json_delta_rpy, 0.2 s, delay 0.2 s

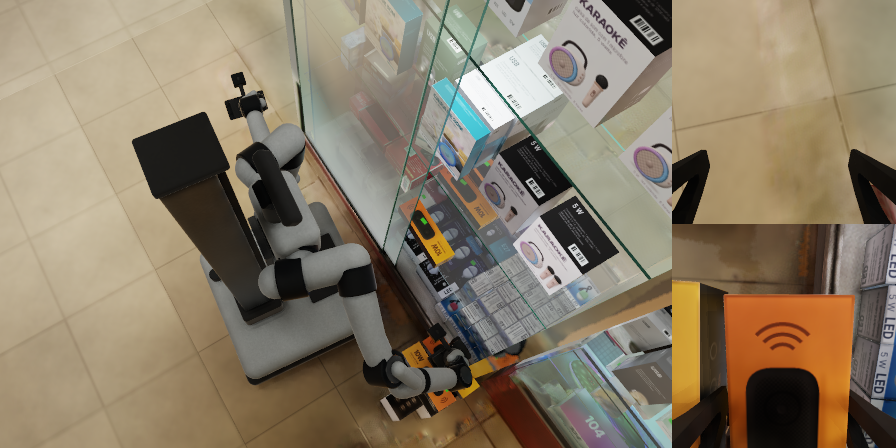R 342 -421 -236, -5 29 -96, 99 16 -1, 70. L 124 629 -199, 6 57 -82, 99 -10 0, 89. Base. Camera -45 -480 1554, 14 31 -94, 91 -42 0

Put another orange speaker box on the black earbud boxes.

{"right": {"position": {"x": 1.6, "y": 2.0, "z": 2.4}, "rotation": {"roll": 0.0, "pitch": 0.0, "yaw": 0.2}, "grip": 0.80}}
